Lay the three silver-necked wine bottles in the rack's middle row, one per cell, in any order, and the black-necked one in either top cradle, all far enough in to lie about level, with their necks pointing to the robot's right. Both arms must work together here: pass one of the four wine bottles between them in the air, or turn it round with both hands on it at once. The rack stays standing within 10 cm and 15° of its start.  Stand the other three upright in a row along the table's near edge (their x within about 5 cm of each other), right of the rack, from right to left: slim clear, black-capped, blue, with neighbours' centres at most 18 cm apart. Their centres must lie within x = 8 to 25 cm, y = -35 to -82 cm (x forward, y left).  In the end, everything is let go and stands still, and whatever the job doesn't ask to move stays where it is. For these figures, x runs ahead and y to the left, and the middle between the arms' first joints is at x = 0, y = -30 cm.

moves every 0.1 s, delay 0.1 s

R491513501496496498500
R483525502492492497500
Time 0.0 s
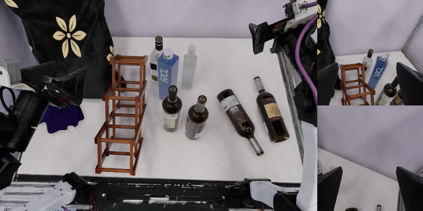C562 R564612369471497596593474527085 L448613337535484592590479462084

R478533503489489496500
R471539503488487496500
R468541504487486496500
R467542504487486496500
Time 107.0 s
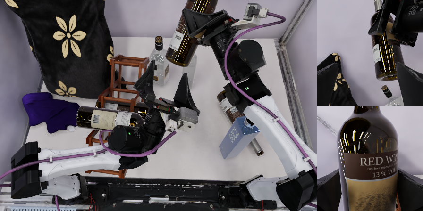C562 R521621384465469589554570546074 L506626342539446575583555497084

R507447481515503515490 L510514504498500503500
R508448481515503515490 L510513504498500503500
R510450482514503514490 L509511503
R513453483513503513490 L507509502
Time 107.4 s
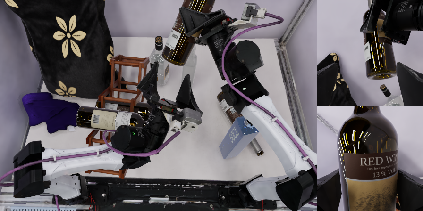C562 R519619383466466588552571547074 L508628343540447575582557496084

R514454484513503512490 L506508502
R513455484513503512490 L505508502
R513455484513502512490 L505508502
R512457484513502511490 L505507501
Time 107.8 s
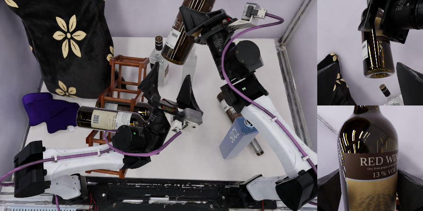C562 R520617383468465588552571547074 L509629343540447575582557496084

R510463485511501509490 L504506501
R508473487509501507490 L502504501
R505483490506500504490 L500502501
R504490492504500502490
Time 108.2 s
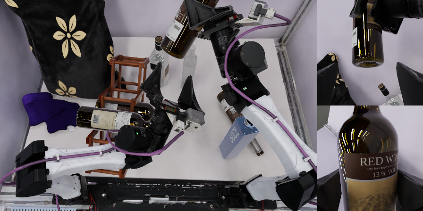C562 R521609381472456585547571552074 L510630343541448575581558496084

R503495494
R501499496
R500502499
R498506502
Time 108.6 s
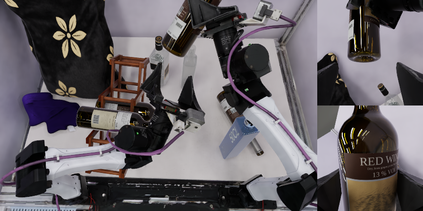C562 R523605379473451583546570555074 L510630343541448575581558495084

R497509504497500498490
R497509505497500498490
R497509505497500498490
R497509505497500498490
R497509505497500498490
R497508504
R498507504
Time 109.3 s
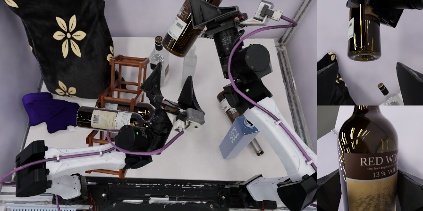C562 R523605379473452583546570555074 L510630343541449576582558495084

R499505503
R499503502
R499502502
R499502502
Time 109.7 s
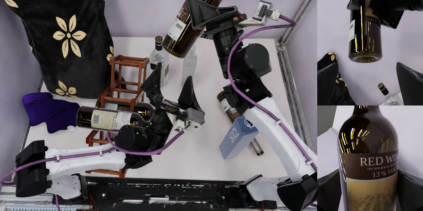C562 R523606379473453584546570554074 L510630343541449576582558495084

R499501502
R499502502
R499501502
R499501501
R499501502
R499501501
R499501501
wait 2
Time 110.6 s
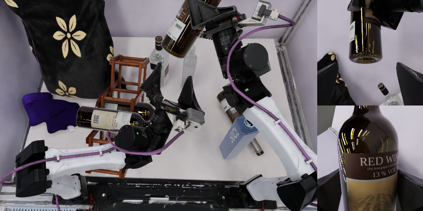C562 R522607380473454584547570554074 L510630343541449576582558495084

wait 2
L503500507501503499500
L506499515501505499500
L507498521501505499500
L509496524502504500500
L512492522502504500500
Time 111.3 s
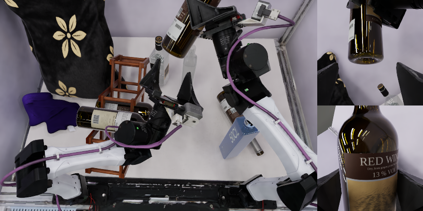C562 R522607380473454584547570554074 L509631347541449576582557495084

L514488520502504500500
L513483519502504499500
L511481518502503498500
L511482518502503498500
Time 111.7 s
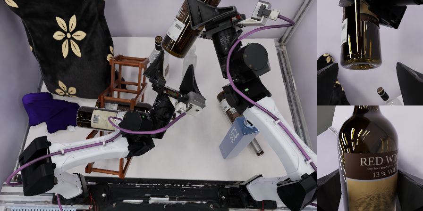C562 R522607380473454584547570554074 L512631354542450576581558494084

L511484519502503498500
L511486519502503499500
L511486520501503499500
L511487518501503500500
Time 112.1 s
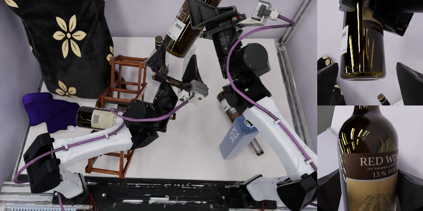C562 R522607380473454585547570553074 L513627359541449576582557494084

L511488516501503500500
L510490513501503500500
L508489514502502499500
L507487516
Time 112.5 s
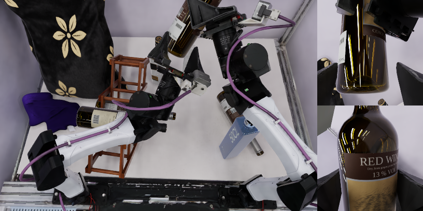C562 R523607380474454585548570553074 L515626364541449576582557494084

L505488513502501499500
L503489508
L503491503
L503490502503501499500
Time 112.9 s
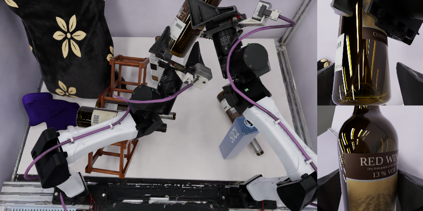C562 R523607380474453584547570553074 L515625367540449576582557495084

L503490502503501499500
L503491502502501499500
L503491502
L502492502
L501495501502501499460
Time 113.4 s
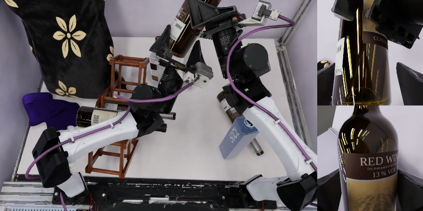C562 R522607380473453584546570554074 L516623367540448575582557495084

L500498501501500500460
L502501500500501500460
L502502500500501501460
L502502500500501501460
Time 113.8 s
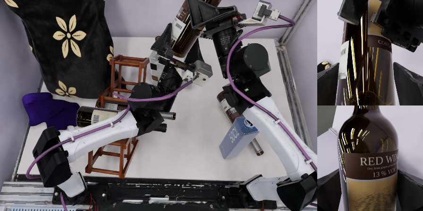C562 R522607380473453584546570554074 L515622368540447575583556495074

L502502500500501501460
L502502500
L502502500
L502502500
L502502499
L502502500
L502502499
L502502499
L502502499
L502502499
L502502499
L502502500
L502502500
L502502500
R498509504498500498490 L498494497502501498490
R496517508495500496490 L495486494504501496490
R494525511493500495490 L491478491506501493490
R492533514490500493490 L488471488508502491490
R491536516489500492514 L486468486509502490490
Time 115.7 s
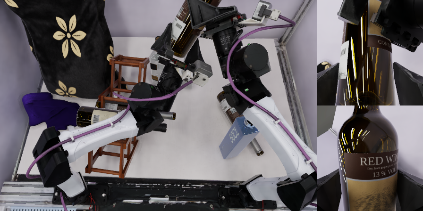C562 R522607380473453584547570554074 L515622368540447575583556495074

R490540517488500491511 L484464485509502489490
R490543518487500491511 L483462483510502488490
R490546520486500490500 L479458483510501486490
R497549507488502491500 L478458483510501485490
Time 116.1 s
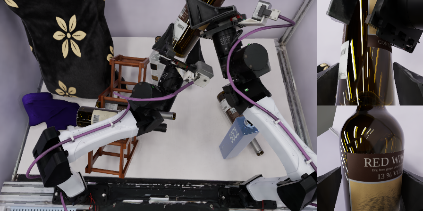C562 R522607379473453584546570554084 L516622367542447574582557494074

R504553495489504491500 L477458484510501485490
R506559483489503490500 L477458484510500485490
R508552475491503491500 L474457484510499484490
R508548477492503490500 L472455484510499483490
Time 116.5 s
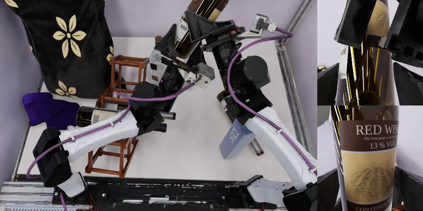C562 R523615373470457585547571553085 L518623367545448573580559492074

R508550480491500485500 L465457482509500487490
R509554483489496478500 L458460480508502492490
R506553491488496477500 L458462479507502494490
R512549491489496472500 L453466477506504499490
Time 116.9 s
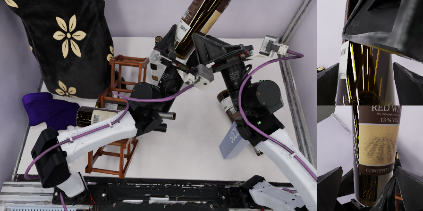C562 R526618360464456582548567557085 L517623366548449572579561491074

R517547493490496469500 L453468478505505503490
R514549500489497471500 L460474481505505503490
R512542497491497470500 L467480483504505506490
R509535493493497469500 L474485486504506509490
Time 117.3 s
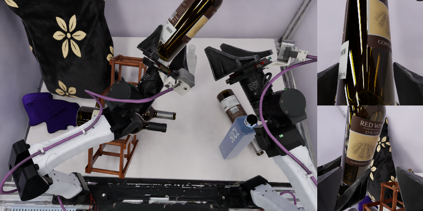C562 R534619353455461580557556560085 L508620362556454569572569487074

R508530493496497467500 L480492488503507512490
R509525491498498466500 L482494490503507514490
R504525493499496466500 L483490491504506513490
R500528496498495466500 L484486491506506512490
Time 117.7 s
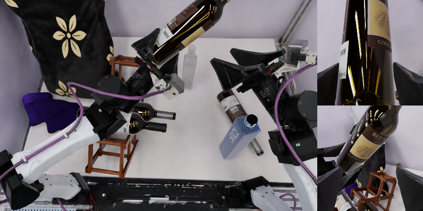C562 R537618346443467576566536565085 L506625361570469564556580478074

R498532501497495466500 L484480490508506511490
R498535503496495467500 L483472489510506510490
R497536505497495467500 L482461486512506508490
R498539509496495468500 L481451485514507506490
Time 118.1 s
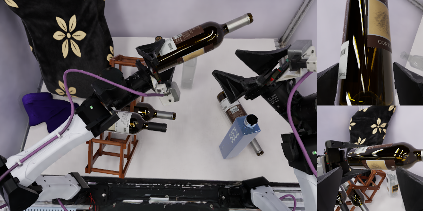C562 R536615339431475568568510573085 L506638361582493557531589466074

R498541511496494468500 L482445484516507504490
R499540511497494469500 L483446484517508504490
R500541511497493469500 L484450484517508505490
R500542510498492470500 L486455485516509506490
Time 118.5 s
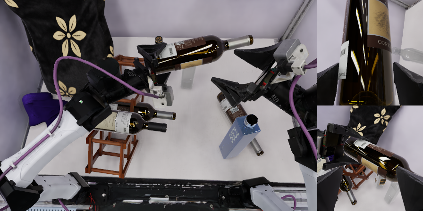C562 R534616337420490560561483578085 L505639358589508545511592462074

R501542509498492470500 L488459487515510507490
R501544509498491470500 L490463490514511507490
R502544508498490471500 L495469495511512508490
R502545507498490471500 L499478499509513509490
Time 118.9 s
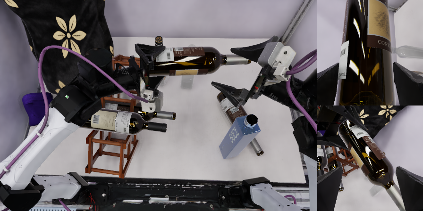C562 R534618337415504552547461579085 L502637354593519533494593463074

R502544508497491474500 L503485503506513510490
R503540508496492477500 L503489504505512509490
R504538508495494481500 L503488503505511507490
R504533505493496486500 L501483502507507502490
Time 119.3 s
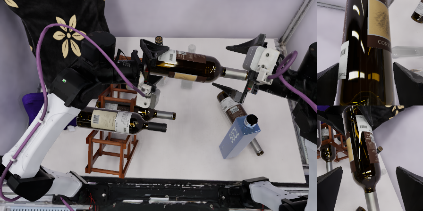C562 R533621340413516547533449579085 L504639355593531521479589460074

R503532506491498490500 L500480501508505500490
R502530508489500493500 L500477501509504498490
R501528512489501494500 L501474504510504497490
R500528514488502495500 L502473506511504496490
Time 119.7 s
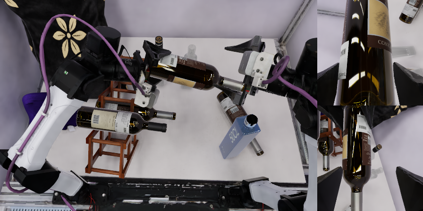C562 R534623340413520545528444578085 L504642354591538514471586457074

R500527512488502495500 L502474507511503495490
R501526511489502495500 L501474506511502495490
R503524510490502495500 L501473505511501494490
R503524509490503495500 L501471505511501494490
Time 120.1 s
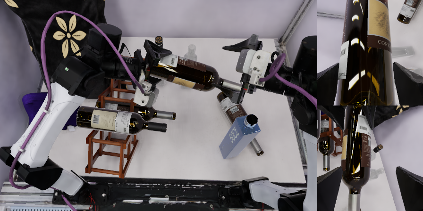C562 R533624341413521544527445579085 L504643354591540512468585457074

R503524509490503495500 L502470506512501493490
R503524509489503496500 L502472505511501493490
R503523508490502496500 L502480505509501495490
R503520504491501497500 L502486504506500496490
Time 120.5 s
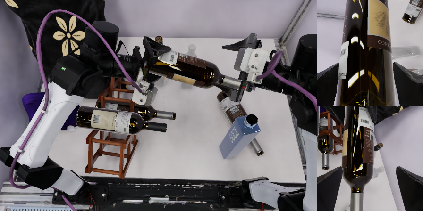C562 R533625343413523545527446580085 L504639355592537513470587462074

R503514499493501497500 L502489503505500497490
R503509496495501498500 L501491503503499498490
R502505496497501499500 L500494501
R501501498 L500497500
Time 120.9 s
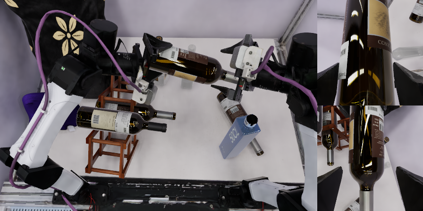C562 R533630344415528544526451583085 L504636356593534514473590466074

R501498499
R500497499 L500503501
R500497499 L500503501
R499497499 L500503500
R500497500 L500503500
R500497500 L500503501
R500497500 L500503500
R500497499 L499503501
R500498500 L499503501
R497503509504501501500 L499503501
R494508519506502501500 L500503500
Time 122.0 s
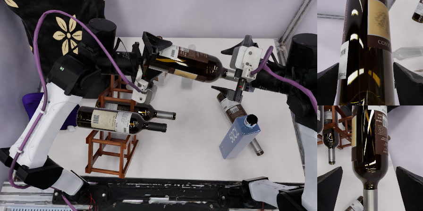C562 R534630343415529544527451583085 L504635356593533515473591467074

R492516522505502501500 L500503500
R490520522 L499503501
R488520520 L499503501
R489518518 L500502500
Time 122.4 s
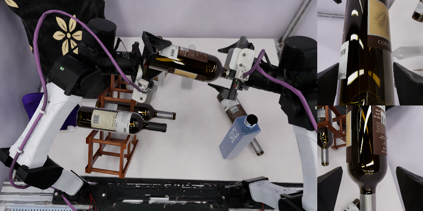C562 R532634348415527546528448581085 L504635356593533515474590466074

R489515515501500501500 L500502499
R491513513 L500502499
R492511510 L500502500
R493511508499500500500 L500502499
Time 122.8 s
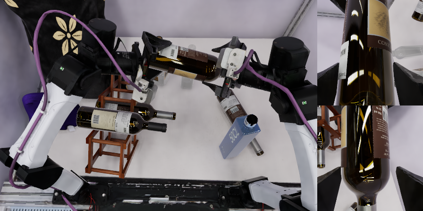C562 R530639352415526546528448581085 L504635356593534516473590466074

R493512506 L501500498
R492513506 L502499497
R491515506498499500500 L502499497
R492515506 L503498497501503498490
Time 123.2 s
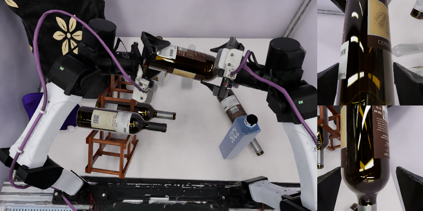C562 R529641353415526546528447581085 L503636357592535517473590465074

R494513504497499499500 L502498498
R496512502497499499500 L502498499
R496511502497499499500
R496511502497499499500
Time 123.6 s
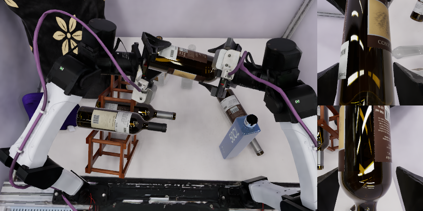C562 R528641354415526546527448581085 L504635356593534515473590465074

R496511502497499499500
R496511502497499499500
R496511502497499499500
R497511502497499499500
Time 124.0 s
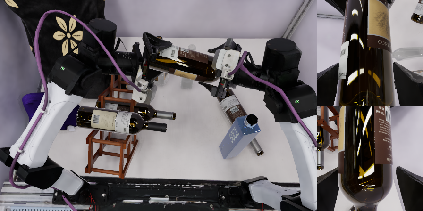C562 R528641353415526545527448581085 L504635356593533514473590466074

R498509503
R499505502
R499502501500500500460
R500500500500500500460
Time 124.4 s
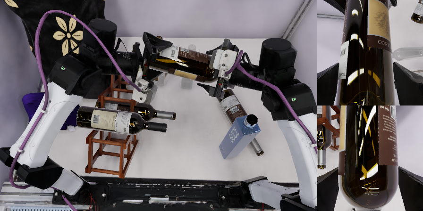C562 R527644354415528544526450582075 L504635356593533514473590466074

R500499499500500500460
R500498499501500500460
R500498499501500500460
hold
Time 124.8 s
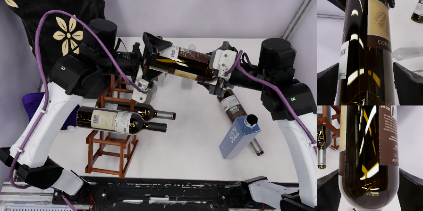C562 R527644354415528544526450582074 L504636356593533514473590466074

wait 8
R500493499503499501490 L498507500497499502490
R499487499505499502490 L498514501495498504490
R499482498507498503490 L497521501492498506490
R498476498510498504490 L497528501490497508490
R498473498511498504490 L496531502489497509514
R498471497512497505490 L496535501488497509511
R498469497513497505490 L495537502487496510511
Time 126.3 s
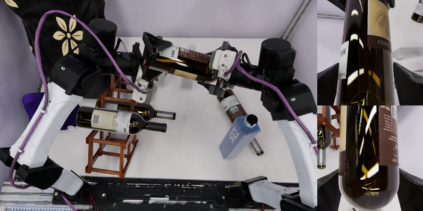C562 R527644354415528544526450582074 L504635356593533514473590467078

R497466497514497505490 L495540502486496511500
R497467497514497505490 L485540492483499512500
R498466497514497505490 L475539482481501512500
R498467497514497505490 L474538479480502512500
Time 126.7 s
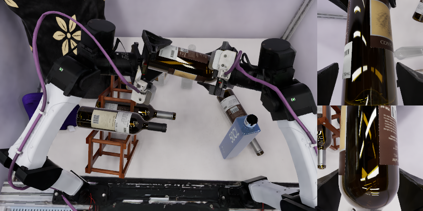C562 R527644354415528544526450582074 L503635355593534514472590467084

R498467497514497505490 L467529474481502510500
R498467497513497505490 L464523472481502509500
R498467498513497505490 L466522474480502508500
R498470492512498505490 L464520473479500507500
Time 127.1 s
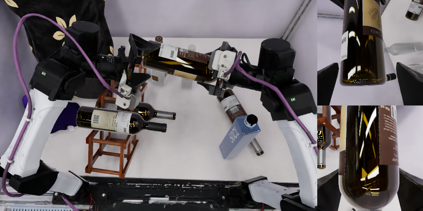C562 R527644354415528544526449582074 L494633351593535514471590466084

R497475487511498504490 L463520471478499505500
R497481483509498503490 L462519471477497504500
R495496474505498501490 L460518472474494502500
R494512470501499498490 L461517473472492499500
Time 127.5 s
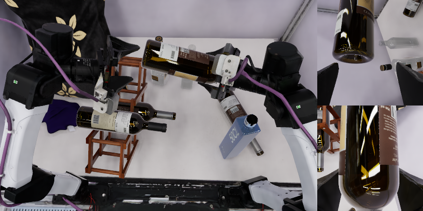C562 R526638348413522544525442578074 L481627345593533517475590463084

R494524471497501496490 L464520476470490498500
R495528471495502495490 L472524484468490497500
R497530473494503495490 L480526490467491496500
R497533473494504495490 L485527497466491495500
